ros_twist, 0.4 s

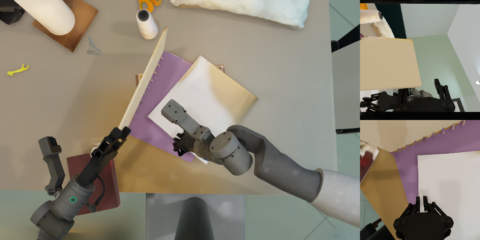R 319 44 44, 15 49 -86, 75 -62 -22, 9. L 325 158 244, 78 -61 11, -9 7 99, 59. Camera 295 -4 861, 9 5 -99, 0 -100 -5

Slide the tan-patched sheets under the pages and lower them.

right_twist: {linear: {x: -0.042, y: 0.033, z: -0.020}, angular: {x: 0.04, y: 0.05, z: 0.48}}
right_gripper: {position: 0.000}
left_twist: {linear: {x: 0.000, y: 0.000, z: 0.000}, angular: {x: 0.00, y: 0.00, z: 0.00}}
left_gripper: {position: 0.060}
